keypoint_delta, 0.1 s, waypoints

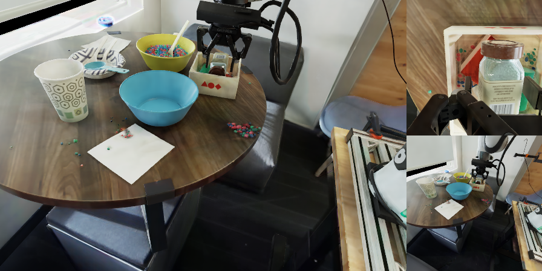R 75 314 643, 0 100 0, -99 0 17, 64. Camera 372, 6 67 74, 100 -9 0

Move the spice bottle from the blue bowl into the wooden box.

R499470500509499499495501501
